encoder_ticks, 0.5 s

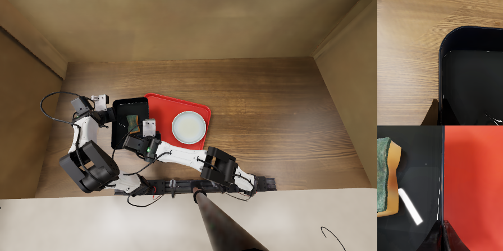R joints 71 127 101 -36 34 61, 258 218 103, 66 18 -73, 8 -98 -17, 3. L joints 32 100 64 -29 21 20, 368 409 98, 54 -9 -84, 10 -98 17, 3. Camera 31 28 896, 31 0 -95, -3 -100 0
2857,3496,3193,1638,2439,2742,3,2410,3183,2778,1714,2284,2271,3

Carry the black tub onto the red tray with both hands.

2846,3483,3177,1552,2528,2909,0,2276,3255,2863,1708,2325,2291,0
